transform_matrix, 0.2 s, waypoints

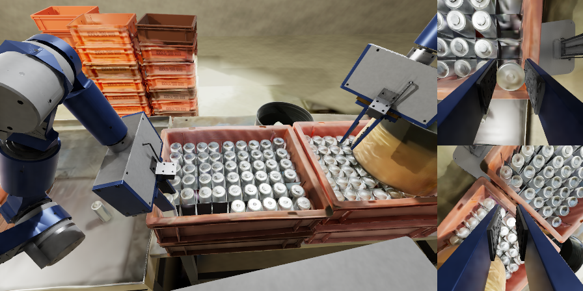R 379 -356 411, -6 27 -96, 82 56 11, 16. L 363 48 329, -3 -24 -97, -99 13 -1, 30. Base. Head -12 46. Camera 118 -11 721, 69 -14 -71, -20 -98 1
right matrix: -0.566 0.823 -0.057 0.379 0.785 0.558 0.270 -0.356 0.253 0.108 -0.961 0.411; gripper: 0.016
left matrix: -0.125 -0.992 -0.025 0.363 -0.963 0.128 -0.237 0.048 0.238 -0.005 -0.971 0.329; gripper: 0.030
base: 0.000 0.000 0.000
head: -0.201 0.798

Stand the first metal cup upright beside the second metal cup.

right matrix: -0.567 0.822 -0.057 0.379 0.784 0.560 0.269 -0.356 0.253 0.108 -0.961 0.411; gripper: 0.015
left matrix: -0.129 -0.991 -0.028 0.361 -0.962 0.132 -0.239 0.047 0.240 -0.004 -0.971 0.342; gripper: 0.025
